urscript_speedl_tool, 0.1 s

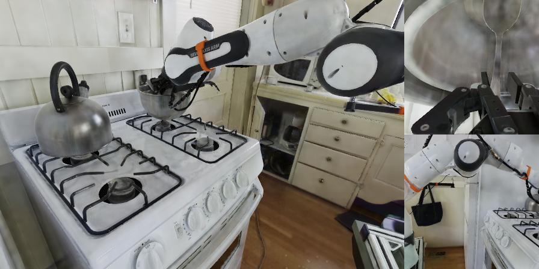R -170 210 844, -50 72 48, -68 1 -73, 28. Camera 330, 2 42 91, 100 -4 0

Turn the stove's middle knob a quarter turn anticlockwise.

speedl(in_tool([0.002, 0.004, -0.030, 0.00, 0.00, 0.00]), a=5)
rq_move(173)
